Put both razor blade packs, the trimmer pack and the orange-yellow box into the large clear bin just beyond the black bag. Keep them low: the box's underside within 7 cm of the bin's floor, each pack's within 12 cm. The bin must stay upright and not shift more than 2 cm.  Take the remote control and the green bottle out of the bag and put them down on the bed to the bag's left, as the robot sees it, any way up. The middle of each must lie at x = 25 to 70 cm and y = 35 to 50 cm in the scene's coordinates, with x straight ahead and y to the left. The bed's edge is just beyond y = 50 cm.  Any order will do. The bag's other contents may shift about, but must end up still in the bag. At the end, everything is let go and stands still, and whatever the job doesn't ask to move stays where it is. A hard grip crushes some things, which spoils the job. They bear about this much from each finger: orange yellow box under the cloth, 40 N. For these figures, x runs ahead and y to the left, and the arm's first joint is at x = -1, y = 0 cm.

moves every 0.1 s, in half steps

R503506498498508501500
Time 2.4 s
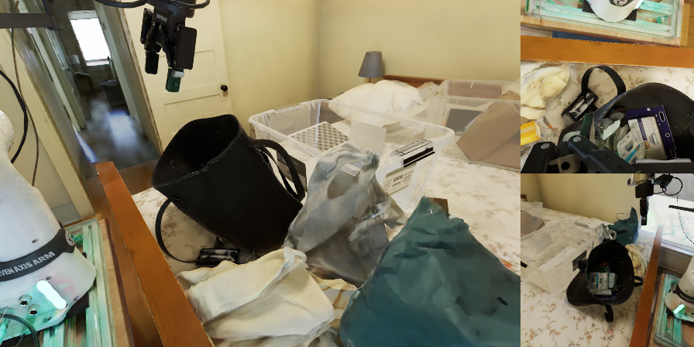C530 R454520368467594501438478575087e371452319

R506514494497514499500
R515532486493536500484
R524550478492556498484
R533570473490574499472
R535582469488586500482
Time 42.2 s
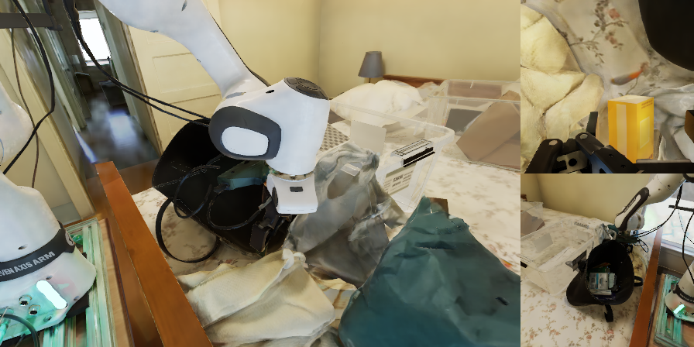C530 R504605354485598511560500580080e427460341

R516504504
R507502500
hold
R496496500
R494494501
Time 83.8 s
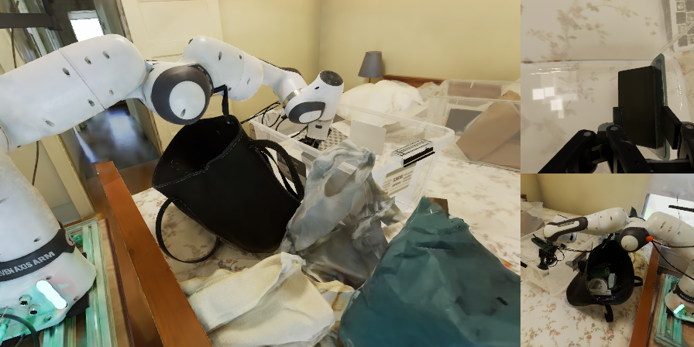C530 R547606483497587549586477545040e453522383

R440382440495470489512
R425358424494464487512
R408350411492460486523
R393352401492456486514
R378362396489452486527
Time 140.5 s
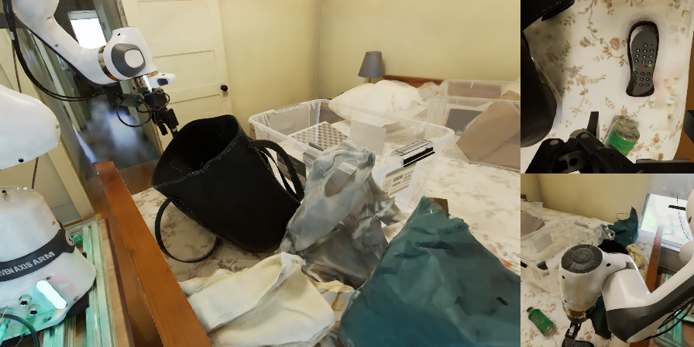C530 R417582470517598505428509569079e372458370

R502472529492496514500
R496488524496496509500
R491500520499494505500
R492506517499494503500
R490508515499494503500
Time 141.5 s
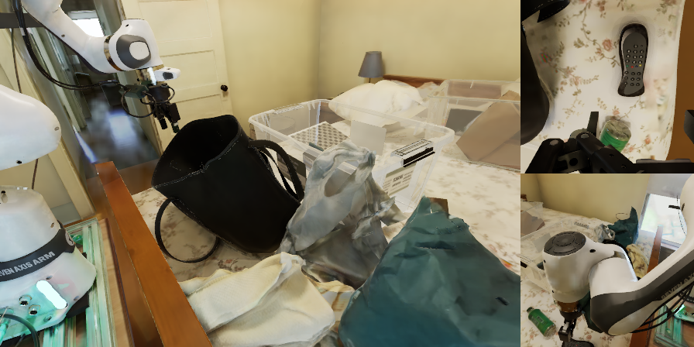C530 R416579472511599504426506567079e374459371

R503506505
R502504503
hold
hold
hold
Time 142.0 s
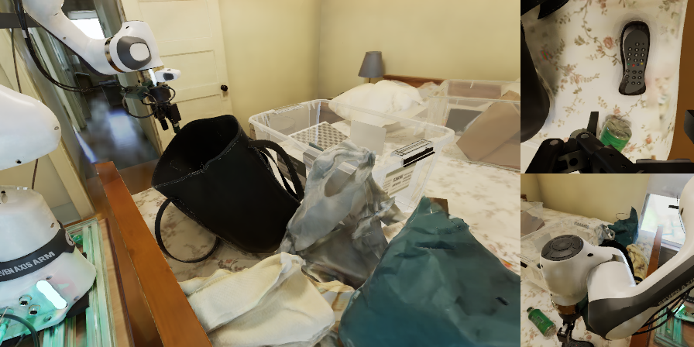C530 R417579473512599503426507567079e373459373

hold
hold
hold
hold
hold
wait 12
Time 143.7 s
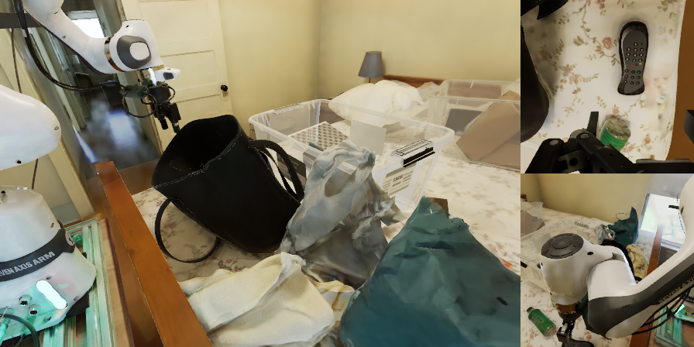C530 R416579473512599503426507567079e374459372

hold
hold
hold
hold
hold
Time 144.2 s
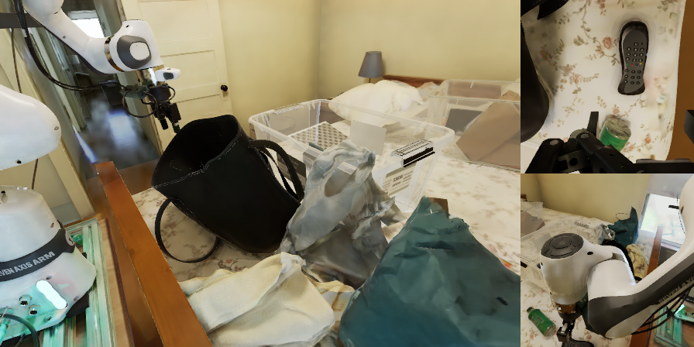C530 R416579473512599503426507567079e374459372

done
